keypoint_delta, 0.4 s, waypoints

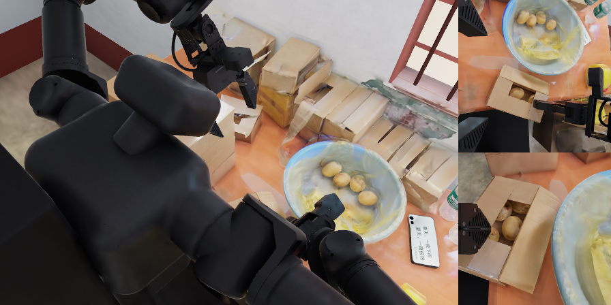R 97 905 428, -30 86 41, 57 50 -65, 0. L 23 676 606, 37 90 -24, -68 9 -73, 108. Camera 1011, 0 79 62, 100 0 0

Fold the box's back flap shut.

R548502459507500505520495520 L500500500503499503497500497
